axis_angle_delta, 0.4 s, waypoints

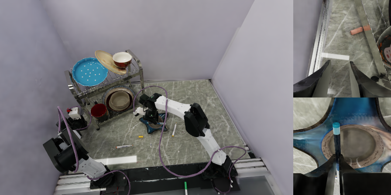R 317 21 47, -5 17 -98, 98 -19 -8, 9. L 353 516 69, 87 10 -48, 13 -99 2, 35. Camera -97 78 850, 63 -2 -78, -7 -100 -3

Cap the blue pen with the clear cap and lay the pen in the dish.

right position: 1.8 2.3 1.6; rotation: 0.86 -0.49 -0.14 10.7; gripper: 0.0
left position: 4.2 -2.4 -1.9; rotation: 0.07 -0.24 -0.97 17.8; gripper: 3.6
